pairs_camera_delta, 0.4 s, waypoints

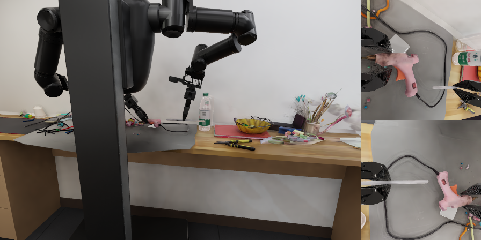R 19 -6 1242, -24 93 26, 7 -26 96, 6. L -192 4 1319, 61 75 24, 7 25 -96, 32. Camera 383, 0 -97 -25

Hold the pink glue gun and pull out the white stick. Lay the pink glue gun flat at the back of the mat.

R: position x=+105 y=+38 z=-39 rotation rx=-0.4 ry=+6.3 rz=+0.7 grip=-6 | L: position x=+51 y=-18 z=+61 rotation rx=-0.1 ry=+11.2 rz=+3.1 grip=-32
